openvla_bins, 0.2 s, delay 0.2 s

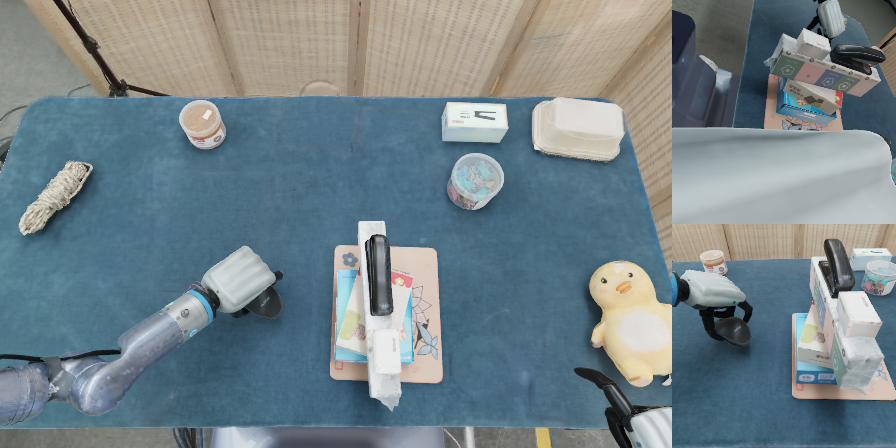R 317 249 558, -76 -4 65, 1 -100 -5, 104, tips -34 66 138, -40 155 144, -43 71 94, -50 77 71, -59 81 52. L -142 131 788, 8 43 90, 66 -70 27, 55, tips -12 85 129, -1 129 152, 13 75 101, 26 80 83, 41 83 71. Camera 836, -1 -36 -93

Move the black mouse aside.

128 128 128 128 128 128 255 128 128 128 128 128 128 128 128 128 128 128 128 128 128 128 150 92 143 127 109 81 85 128 128 128 128 128 128 128 128 128 128 128 128 128 128 128
